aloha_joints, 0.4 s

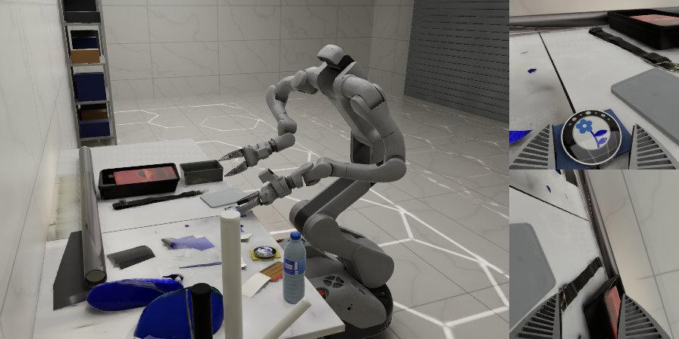R joints -28 -79 -88 -152 14 -56 -63, 441 -198 127, 96 7 -27, 28 -31 91, 69. L joints 81 21 20 -132 -9 34 5, 448 30 25, 79 -36 -49, -42 -91 0, 89. Camera 976 1689 831, -32 -88 -34, -94 34 0
[1.411, 0.369, 0.357, -2.297, -0.152, 0.597, 0.089, 0.74, -0.489, -1.379, -1.539, -2.653, 0.249, -0.973, -1.097, 0.58]

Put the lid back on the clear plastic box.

[1.411, 0.369, 0.357, -2.297, -0.152, 0.598, 0.089, 0.75, -0.952, -1.240, -1.443, -2.459, -0.254, -1.054, -1.107, 0.59]
